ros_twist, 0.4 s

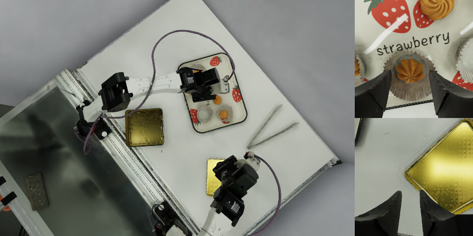R 329 -217 135, 41 18 -89, 10 -98 -15, 25. L 474 84 44, 35 -25 -91, -57 -82 1, 48. Camera 268 -4 957, 5 7 -100, 78 -63 0

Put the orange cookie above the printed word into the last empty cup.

right_twist: {linear: {x: -0.062, y: -0.091, z: 0.016}, angular: {x: -0.16, y: -0.09, z: -0.11}}
right_gripper: {position: 0.026}
left_twist: {linear: {x: 0.020, y: -0.027, z: 0.070}, angular: {x: -0.07, y: -0.07, z: -0.11}}
left_gripper: {position: 0.049}
